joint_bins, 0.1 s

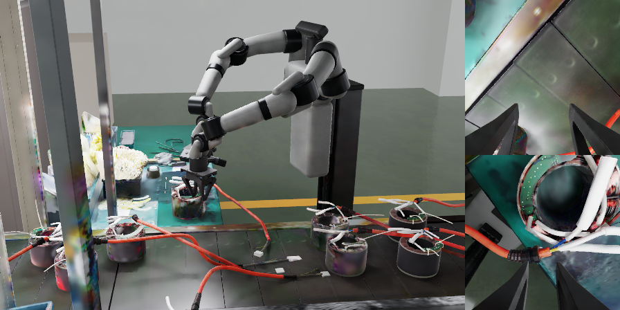R joints -90 -1 -104 -61 113 56 2, 420 16 146, -1 0 -100, 72 -69 -1, 25. L joints -69 41 -72 -70 -24 -39 -62, 481 220 151, 0 -1 -100, -50 87 0, 45. Camera 884 1717 851, -31 -89 -34, -95 32 0

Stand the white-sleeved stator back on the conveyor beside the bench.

127 133 126 124 127 127 127 74 127 127 127 124 129 131 127 131
